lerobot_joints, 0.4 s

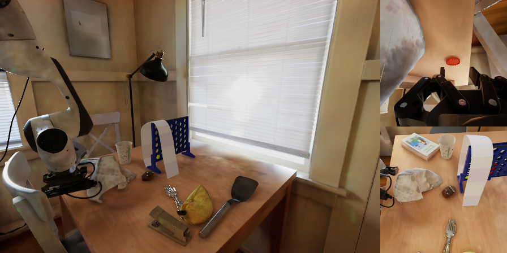R joints 45 18 -5 -148 134 145 -164, 320 338 38, 18 68 -72, -96 27 1, 53. Camera 174 -503 434, 70 68 -23, 70 -71 0
{"j1.pos": 44.7, "j2.pos": 18.3, "j3.pos": -5.1, "j4.pos": -148.4, "j5.pos": 133.7, "j6.pos": 145.2, "j7.pos": -164.3, "grip.pos": 60}

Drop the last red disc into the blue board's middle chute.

{"j1.pos": 48.6, "j2.pos": 22.6, "j3.pos": -8.9, "j4.pos": -146.0, "j5.pos": 135.0, "j6.pos": 142.0, "j7.pos": -165.0, "grip.pos": 59}
